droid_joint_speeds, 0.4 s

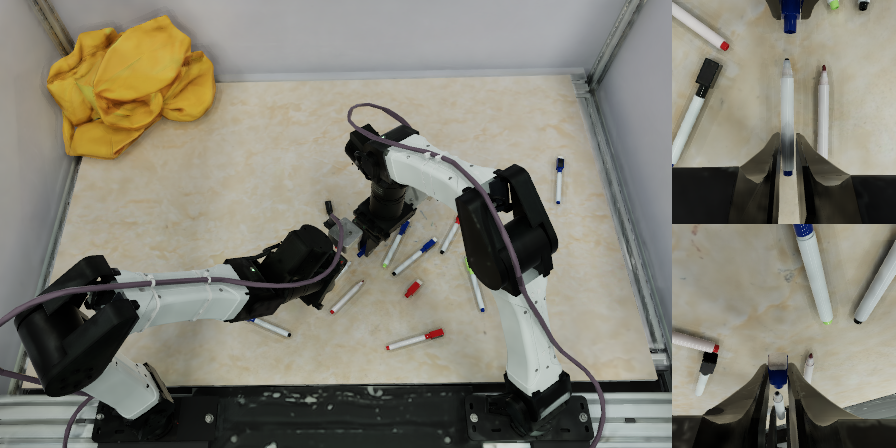R joints 33 122 93 -63 -4 79, 303 -53 48, -8 5 -100, -72 -69 2, 12. L joints -54 89 41 2 -8 -7, 231 20 53, 50 -48 -72, -69 -73 1, 8. Camera -162 -22 975, 48 3 -87, 0 -100 -3

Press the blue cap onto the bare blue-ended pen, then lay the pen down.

[0.00, 0.00, 0.00, 0.00, 0.00, 0.00, 1.00, 0.00, 0.00, 0.00, 0.00, 0.00, 0.00, 1.00]
